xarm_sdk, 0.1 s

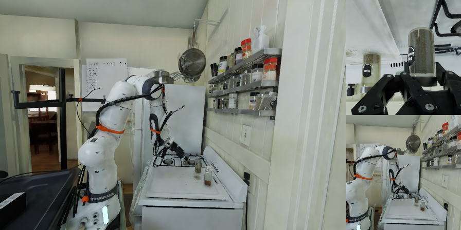R 560 156 97, 70 -41 -59, 52 86 3, 43. Camera 50 -588 506, 44 89 -8, 90 -44 5
arm.set_servo_cartesian([559.7, 156.3, 97.4, 177.5, 54.1, 146.8])
arm.set_gripper_position(426)

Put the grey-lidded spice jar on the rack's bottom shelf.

arm.set_servo_cartesian([553.0, 140.3, 197.6, 182.4, 56.4, 151.8])
arm.set_gripper_position(38)
